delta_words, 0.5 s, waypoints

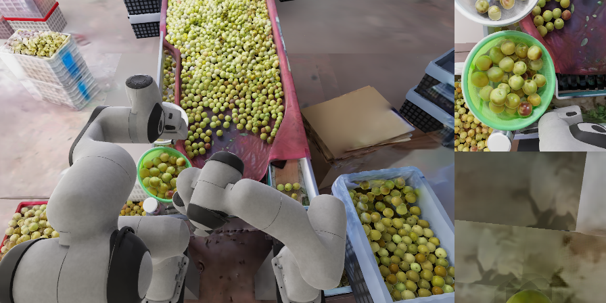R -157 1253 468, 2 98 20, 98 -5 18, 29. L -221 772 536, -1 100 3, 100 1 -2, 78. Camera 1242, 1 84 54, 100 -2 0

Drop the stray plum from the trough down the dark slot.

R right 27 up 18 away 1 close 3
